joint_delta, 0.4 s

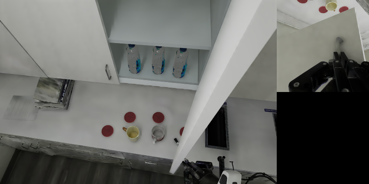R joints 16 -64 -30 -117 7 97 -44, 284 -129 602, 62 47 -62, -59 81 3, 8. Camera 148 -2 1408, 49 8 -87, 4 -100 -7

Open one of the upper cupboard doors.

R533508455551479465457492
